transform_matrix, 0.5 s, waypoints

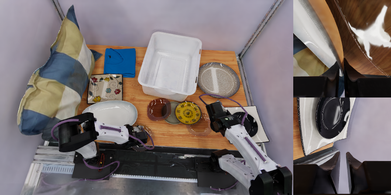R 171 -399 128, 40 -69 -61, 32 -52 79, 15. L 139 234 23, 54 39 -74, -74 -19 -64, 4. Camera -142 33 959, 47 2 -88, 6 -100 1
right matrix: 0.863 0.316 0.395 0.171 0.506 -0.523 -0.686 -0.399 -0.010 0.792 -0.610 0.128; gripper: 0.015
left matrix: 0.388 -0.744 0.544 0.139 -0.902 -0.186 0.389 0.234 -0.189 -0.642 -0.743 0.023; gripper: 0.004

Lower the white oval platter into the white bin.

right matrix: 0.861 0.320 0.395 0.170 0.508 -0.525 -0.683 -0.400 -0.012 0.789 -0.614 0.127
left matrix: 0.293 -0.773 0.562 0.137 -0.934 -0.108 0.339 0.232 -0.202 -0.625 -0.754 0.075; gripper: 0.000
